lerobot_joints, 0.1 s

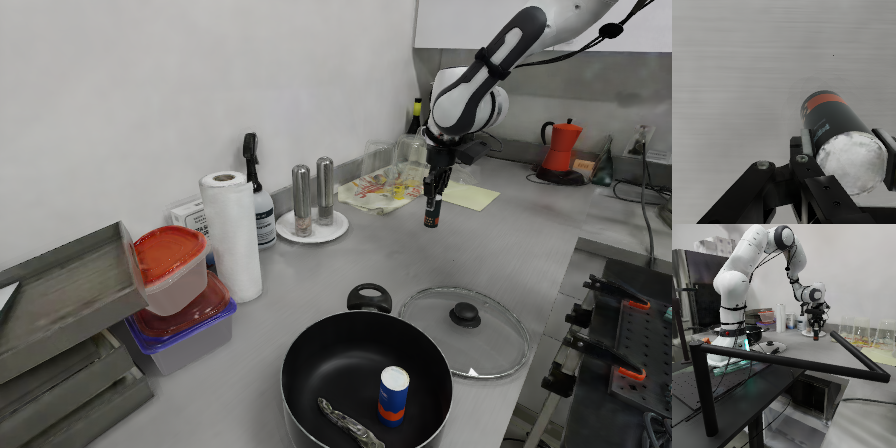R joints -20 35 3 -111 -3 146 -17, 591 -180 123, -1 1 -100, -2 100 1, 41. Camera 246 656 523, 56 -68 -48, -77 -64 1
{"j1.pos": -20.3, "j2.pos": 34.5, "j3.pos": 2.9, "j4.pos": -110.8, "j5.pos": -3.4, "j6.pos": 145.8, "j7.pos": -16.6, "grip.pos": 46}

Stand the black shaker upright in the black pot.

{"j1.pos": -20.2, "j2.pos": 35.0, "j3.pos": 2.8, "j4.pos": -110.2, "j5.pos": -3.5, "j6.pos": 146.0, "j7.pos": -16.5, "grip.pos": 1}
